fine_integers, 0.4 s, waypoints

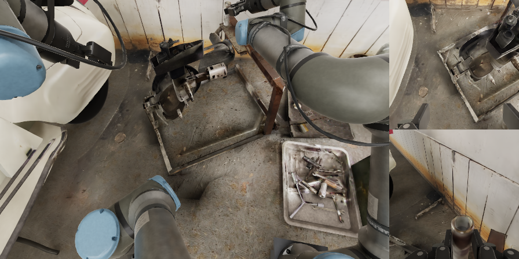R 868 35 475, 48 71 -51, 83 -56 0, 27. L 372 346 603, 46 -1 -89, 3 -100 2, 88. Camera 33 4 944, 48 14 -87, 17 -98 -7
86804,3549,47498,-21069,-11227,-12003,2655,37209,34648,60276,30358,528,7394,8758

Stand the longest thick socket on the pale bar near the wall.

86806,3550,47226,-21066,-11227,-12007,35,37210,34648,60277,30358,528,7394,8760
